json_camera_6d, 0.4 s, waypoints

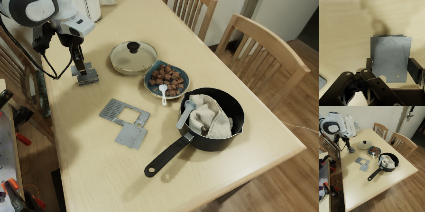R -290 -146 747, -4 60 80, -36 -76 55, 58. Camera 586, 4 -61 -79
{"arm": {"position": [-0.290, -0.146, 0.747], "rotation": [-0.932, 0.264, -0.248, -0.360, -0.757, 0.546], "gripper": 0.058}}

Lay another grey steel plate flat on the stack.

{"arm": {"position": [-0.286, -0.134, 0.782], "rotation": [-0.925, 0.274, -0.263, -0.377, -0.742, 0.555], "gripper": 0.046}}
